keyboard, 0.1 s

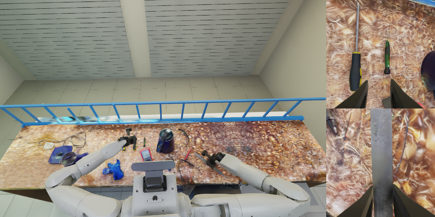R 366 1284 435, -17 97 16, 69 0 72, 24. L -268 1193 616, 23 82 53, 96 -29 2, 29. Camera 1352, -1 78 63, 100 2 0

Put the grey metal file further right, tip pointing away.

R> d1 w8 e4 x24
